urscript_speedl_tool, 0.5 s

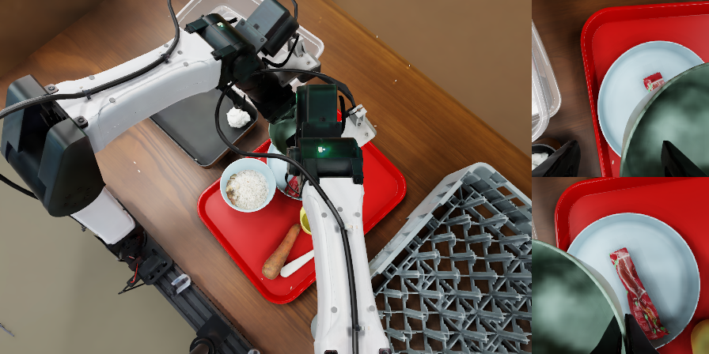R 109 620 225, 19 91 38, 58 21 -79, 5. L 44 614 317, 45 89 5, 50 -21 -84, 51. Camera 772, 1 96 27, 100 -1 0

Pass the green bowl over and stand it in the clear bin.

speedl(in_tool([0.000, -0.001, 0.001, 0.00, 0.00, 0.00]), a=5) # right
rq_move(255) # right
speedl(in_tool([0.000, 0.000, 0.000, -0.01, 0.00, 0.00]), a=5) # left
rq_move(255) # left
